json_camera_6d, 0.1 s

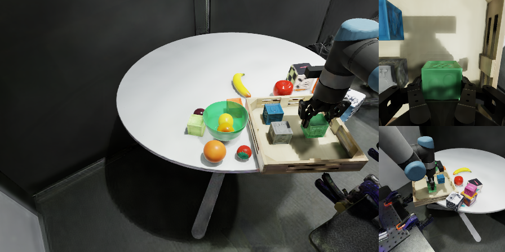R 394 -10 688, 8 70 71, 100 -5 -7, 49. Camera 587, -8 -70 -71
{"arm": {"position": [0.394, -0.010, 0.688], "rotation": [0.013, -0.715, 0.699, 0.997, -0.046, -0.065], "gripper": 0.049}}

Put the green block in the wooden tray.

{"arm": {"position": [0.393, 0.003, 0.698], "rotation": [0.007, -0.713, 0.701, 0.997, -0.051, -0.061], "gripper": 0.010}}
